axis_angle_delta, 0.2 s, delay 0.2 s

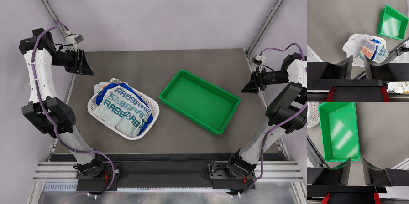R 368 -409 142, 35 67 -66, 70 -65 -29, 40. L 390 338 263, 44 -53 -72, -43 -83 35, 37. Camera -110 18 860, 49 3 -87, 0 -100 -4

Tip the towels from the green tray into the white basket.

right position: 0.0 0.0 0.0; gripper: 4.0
left position: 0.3 1.0 0.4; rotation: 0.89 -0.40 0.22 4.1
